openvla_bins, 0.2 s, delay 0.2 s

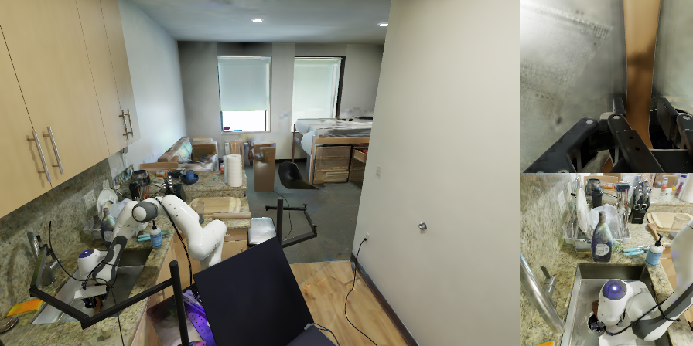R -901 732 1337, -6 94 33, -93 7 -36, 37. Camera 1156, 0 -94 -34

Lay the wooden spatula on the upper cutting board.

128 128 128 128 128 128 92
